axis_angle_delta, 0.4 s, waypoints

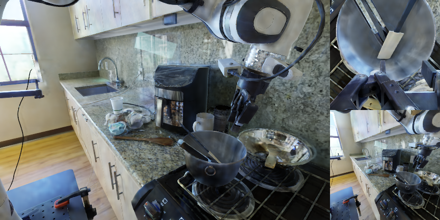R 613 -185 225, -12 23 -97, 74 67 7, 56. Camera 169 -435 443, 56 75 -34, 80 -60 -1

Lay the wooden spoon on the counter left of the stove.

position: 6.3 -4.1 -0.3; rotation: -0.27 -0.28 0.92 34.6; gripper: 5.6
